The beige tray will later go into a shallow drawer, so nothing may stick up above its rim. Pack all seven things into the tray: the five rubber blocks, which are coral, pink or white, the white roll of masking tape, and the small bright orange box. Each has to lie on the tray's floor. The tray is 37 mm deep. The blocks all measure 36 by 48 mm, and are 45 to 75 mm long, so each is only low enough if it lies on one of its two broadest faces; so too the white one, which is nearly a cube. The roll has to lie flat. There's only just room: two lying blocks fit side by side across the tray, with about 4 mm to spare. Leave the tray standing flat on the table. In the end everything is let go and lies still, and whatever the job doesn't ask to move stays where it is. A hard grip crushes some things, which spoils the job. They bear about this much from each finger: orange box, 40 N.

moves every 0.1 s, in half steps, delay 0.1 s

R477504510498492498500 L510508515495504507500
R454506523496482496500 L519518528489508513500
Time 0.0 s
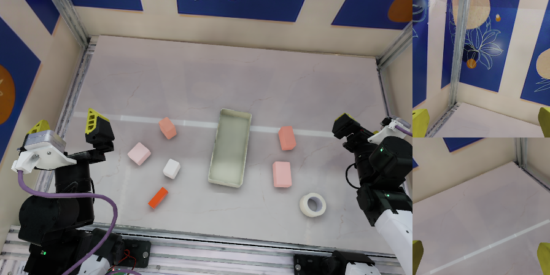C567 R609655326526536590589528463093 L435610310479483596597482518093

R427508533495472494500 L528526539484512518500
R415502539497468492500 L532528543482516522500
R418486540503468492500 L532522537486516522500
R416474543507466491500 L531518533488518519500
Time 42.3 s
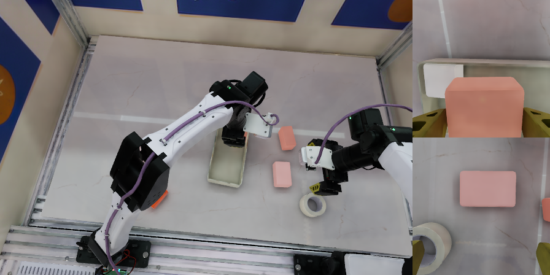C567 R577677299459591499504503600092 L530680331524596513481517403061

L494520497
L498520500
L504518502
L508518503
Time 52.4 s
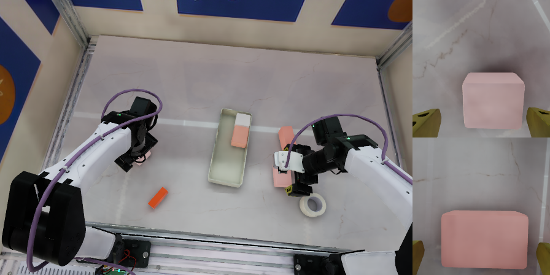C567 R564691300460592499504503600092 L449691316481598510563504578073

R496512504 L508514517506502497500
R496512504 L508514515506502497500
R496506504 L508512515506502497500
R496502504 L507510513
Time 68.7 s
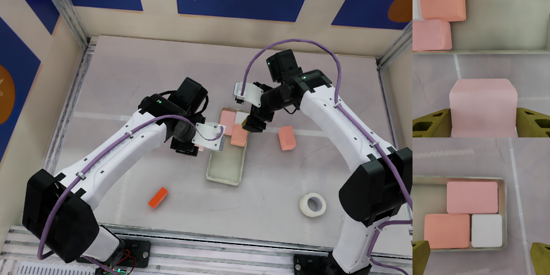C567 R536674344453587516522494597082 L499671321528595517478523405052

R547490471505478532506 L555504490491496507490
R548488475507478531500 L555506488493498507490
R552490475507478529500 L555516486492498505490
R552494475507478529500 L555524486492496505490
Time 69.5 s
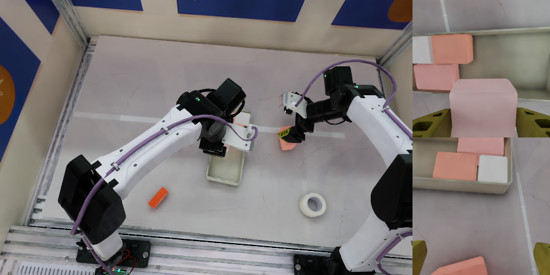C567 R562678339434574513516497599087 L516670319526595515478521405052

R522510458491482527500 L532530495
R510524457487480527500 L532530499
R506536461485482528500 L532528503
R506540463483484530500 L534532503
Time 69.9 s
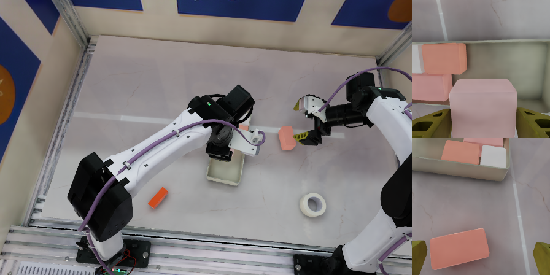C567 R571677336428568512511494599087 L520673317525596513478519404052

R511532469485488528500 L534532501
R505518473486490525500 L530528501
R494514479488490523500 L526526501
R486514483488490523500 L524528502
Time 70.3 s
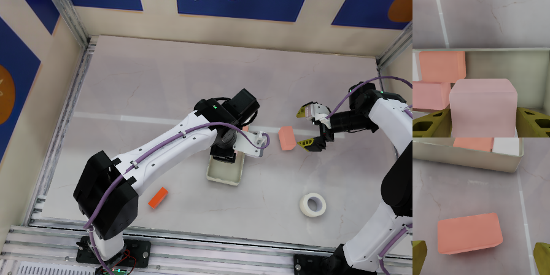C567 R576682334423564508507496600087 L522675317524596513478519404052

R486516485486492523500 L524528502
R488520485484494524500 L522530500
R488520485484494522500 L522534498
R488516485486496522500 L520534498
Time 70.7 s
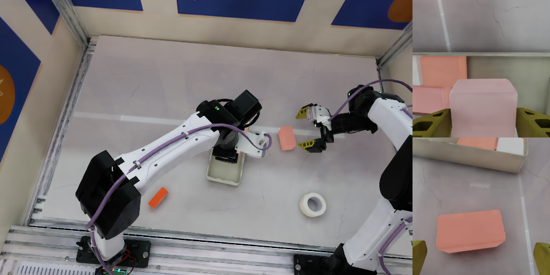C567 R577685334420560506504496600087 L524676317525596514479520404052

R486510485486496520500 L518532498
R484504485486498518500 L514530497
R484504485484498518500 L512530497
R482504486483498516500 L510528497
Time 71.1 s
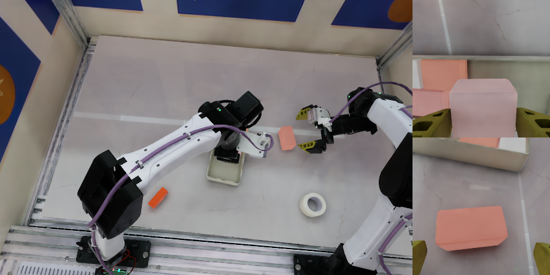C567 R577686333419559505503495600087 L525677317525596514479520404052

R482504486483498516500 L510528497
R484504485483500516500 L508526497
R486504485483500514500 L504520498
R489498487487500509500 L498512498
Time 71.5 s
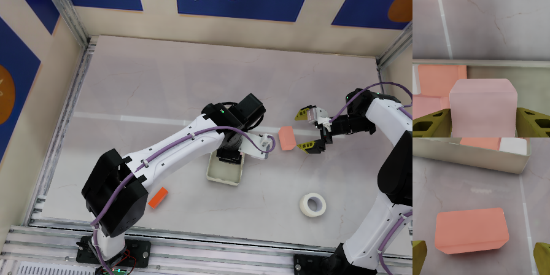C567 R576687333417556504503498600087 L527679317525596514479520404052

R493494491490500505500 L496506496
R495494494 L496504496
R498498496 L498502498
hold
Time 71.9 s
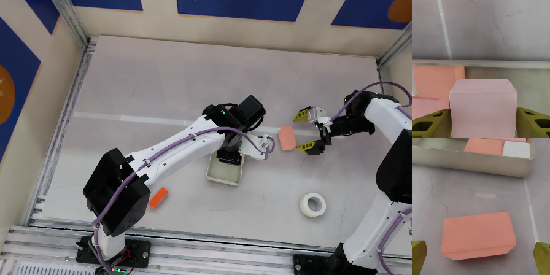C567 R575686332415553501503502600087 L526680317525596514479519404052

hold
hold
hold
R498502500502494498500 L498504498498500502490
R496502500502490498500 L498510498
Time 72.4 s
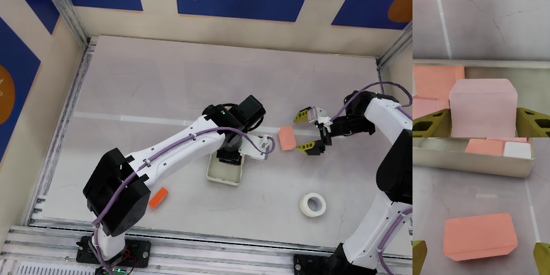C567 R575686332415553501503503600087 L526680317525596514479519404052

R496504498502488498500 L498520498
R493508493500488498500 L498528498
R491512489498490498500 L502534500
R489516491498492496500 L508532503
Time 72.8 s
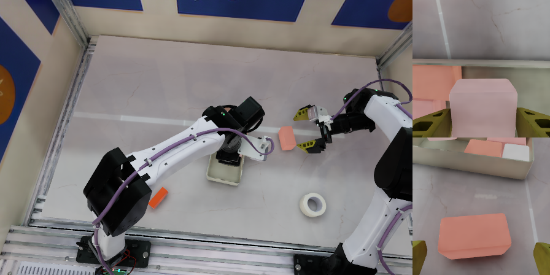C567 R575686333415552499500501600087 L526683316524596513479518404052

R487518491498494496500 L513530507
R487518493500494496500 L515526509
R489518495500496496500 L513520507
R489522495 L511518505
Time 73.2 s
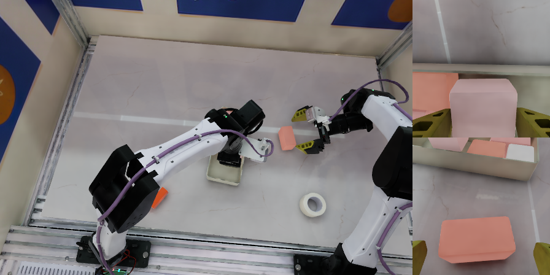C567 R574687333415552498498502600087 L527687317523596513479518404052

R489524495 L511516505
R491524495 L509512505
R489528495 L507512505
R490530497 L505512506
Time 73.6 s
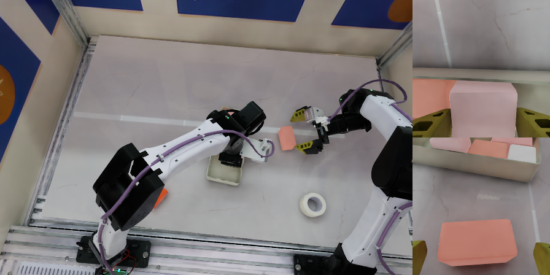C567 R573687332415552497497501600087 L528689318524596513479518404052

R490532497 L507510505
R490532497 L507510505
R489530495 L507508505
R490528497 L507506505
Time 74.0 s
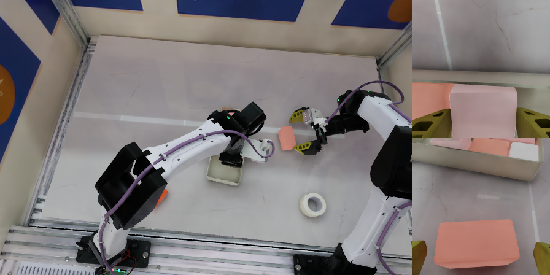C567 R573689332415552497497501600087 L528691318523596513479518404052

R492524497 L507502505
R494522497 L506500503
R494522497 L504500504
R494520497 L504500504
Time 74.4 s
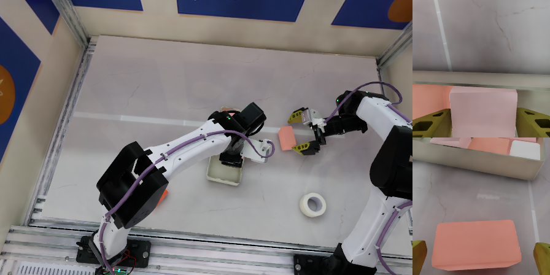C567 R572689332415552497497501600087 L529691318523596513479518404052

R494520497 L504500504
R496516496 L504498504
R498512498 L504498502
R502508500 L504496502
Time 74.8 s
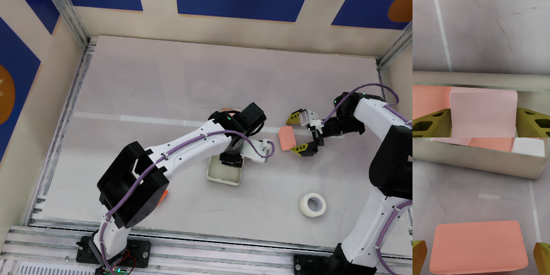C567 R571691332415553496497502600087 L529692318523596513479518404052

R502504500 L504494502
R502502498 L504494502
R502502498 L504494502
L504494502
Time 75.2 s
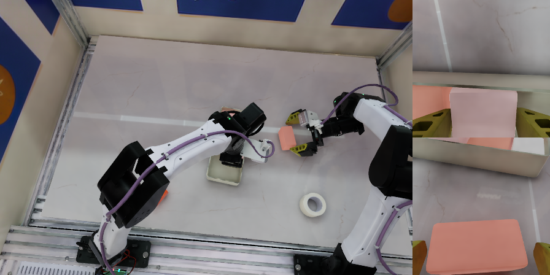C567 R571692332415553497497501600087 L529692318523596513479518404052

L504496502
L502496502
hold
hold
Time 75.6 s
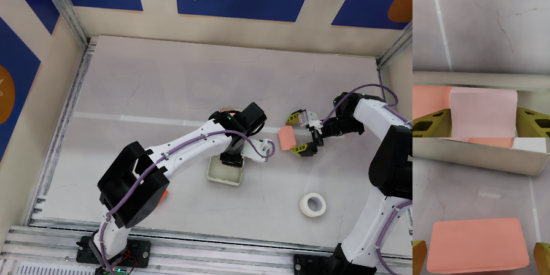C567 R571692332416554497497502600087 L529691318523596513479518404052

R500498498500500500464 L500498504
R500498498500500500464 L501498506
R500500498500500500482 L501498506
R500498500500500500485 L498502504
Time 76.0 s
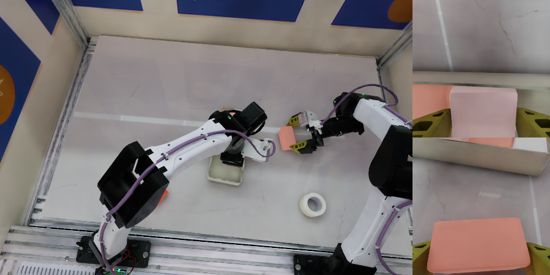C567 R571692332416554496497502600067 L530691319524596514479519404052

R500498500500500500486 L496504502498500502514
R500498500500500500486 L494506501498500502510
L494506501498500502506
L492508497
